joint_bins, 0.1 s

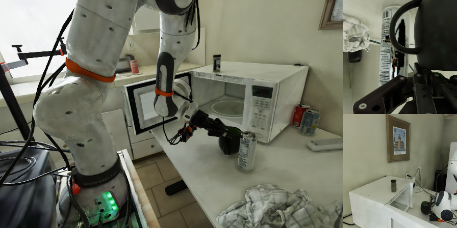R joints -15 30 39 -141 -105 98 158, 501 8 117, 56 -73 -40, 79 62 -3, 7. Camera 45 -461 519, 36 84 -42, 90 -43 -8

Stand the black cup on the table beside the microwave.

128 128 128 128 128 128 128 1
